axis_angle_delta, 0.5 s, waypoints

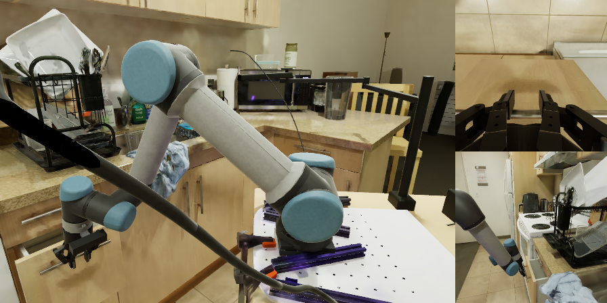R 665 5 -217, 24 -19 -95, 60 80 0, 33. Camera 150 680 370, 8 -95 -31, -100 -9 0

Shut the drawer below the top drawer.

position: 7.0 -5.3 0.5; rotation: -0.60 -0.80 -0.02 10.5; gripper: 3.3
